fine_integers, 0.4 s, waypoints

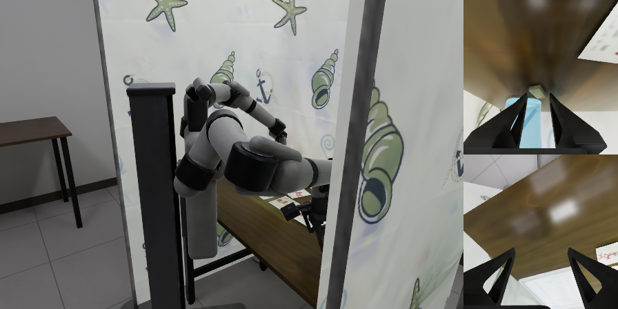R 342 -214 80, -2 -1 -100, 2 100 -1, 89. L 418 511 17, -17 36 -92, -91 -41 1, 39. Base. Camera -24 -947 616, 15 93 -34, 99 -16 0
34201,-21444,7963,-337,-31260,232,8899,41798,51114,1708,-24130,15724,5111,3853,0,0,0

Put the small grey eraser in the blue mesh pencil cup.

34190,-21434,7933,-343,-31263,256,8899,41942,51413,1311,-24115,15692,5023,1050,-1,0,-1
